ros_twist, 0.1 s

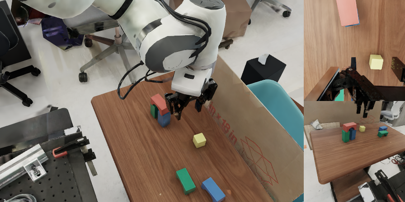R 638 64 117, 0 1 -100, 100 5 0, 57. Camera 373 -326 727, 24 59 -77, 93 -38 0

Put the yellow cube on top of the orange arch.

twist: {linear: {x: 0.044, y: -0.084, z: -0.122}, angular: {x: -0.01, y: -0.01, z: -0.14}}
gripper: {position: 0.056}
